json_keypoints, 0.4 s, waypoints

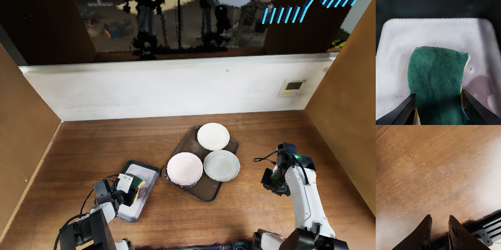R 195 -318 151, 6 -5 -100, -57 -82 1, 19. L 281 274 30, 65 -28 -71, -38 -92 1, 45. Camera -69 26 889, 65 -3 -76, -6 -100 -1
{"right": {"points": [188.1, -311.6, 271.2, 206.0, -301.7, 151.3, 183.7, -333.7, 151.7]}, "left": {"points": [203.6, 307.3, 115.0, 268.9, 243.7, 30.4, 293.9, 303.8, 29.6]}}

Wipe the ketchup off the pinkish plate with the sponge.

{"right": {"points": [187.8, -311.3, 270.9, 205.9, -301.2, 151.0, 183.2, -333.7, 151.4]}, "left": {"points": [203.4, 307.2, 114.7, 262.7, 229.3, 30.4, 299.6, 317.8, 29.1]}}
